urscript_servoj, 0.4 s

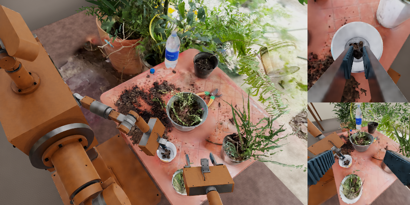R joints 104 -73 -55 -104 73 110 -60, 386 -343 296, 44 75 -50, 86 -50 0, 88. L joints -92 -115 156 -78 13 73 -11, 345 -168 78, 27 -42 -87, -82 -57 2, 16. Camera 67 -482 1189, 30 43 -85, 82 -57 0
servoj([1.8213, -1.2733, -0.9629, -1.8206, 1.2746, 1.9173, -1.0425]) # right
rq_move(0) # right
servoj([-1.6119, -2.0127, 2.7194, -1.3698, 0.2235, 1.2751, -0.1976]) # left
rq_move(209) # left

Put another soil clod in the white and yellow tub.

servoj([-1.6461, -2.0053, 2.7101, -1.2217, 0.2031, 1.1352, -0.2256]) # left
rq_move(230) # left
